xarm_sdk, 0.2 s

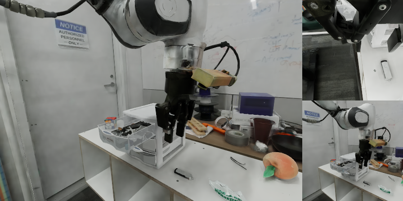R 600 -163 155, -4 8 -100, 99 -9 -5, 48. Camera 306 -336 318, 75 64 -19, 64 -77 -4
arm.set_servo_cartesian([600.4, -162.6, 155.3, -177.0, -4.3, 84.3])
arm.set_gripper_position(464)

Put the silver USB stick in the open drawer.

arm.set_servo_cartesian([654.2, -177.3, 94.3, -179.7, -6.1, 94.3])
arm.set_gripper_position(466)
